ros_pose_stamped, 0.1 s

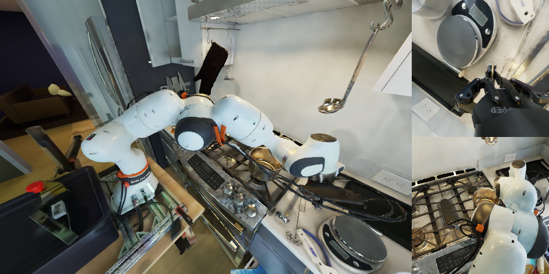R 492 -672 48, 8 -30 -95, -32 90 -31, 25. Camera -59 -538 639, 57 58 -58, 69 -72 -3
pose: {position: {x: 0.4917, y: -0.6720, z: 0.0475}, orientation: {x: -0.165, y: 0.974, z: -0.156, w: 0.017}}
gripper: {position: 0.0254}

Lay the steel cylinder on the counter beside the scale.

pose: {position: {x: 0.5008, y: -0.6802, z: 0.0344}, orientation: {x: -0.169, y: 0.972, z: -0.163, w: 0.027}}
gripper: {position: 0.0000}
